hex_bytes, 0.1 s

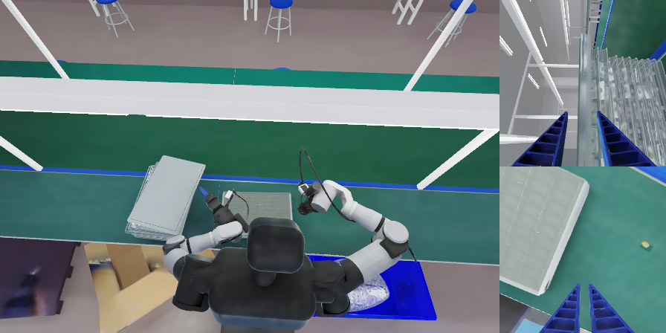R 279 1172 467, -10 97 23, 91 0 41, 12. L -246 1130 562, -59 0 81, 4 100 2, 37. Camera 1330, 0 85 53, 100 0 0

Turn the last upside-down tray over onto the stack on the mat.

800800800800800800E297F381D7FF7F67F081EA1E
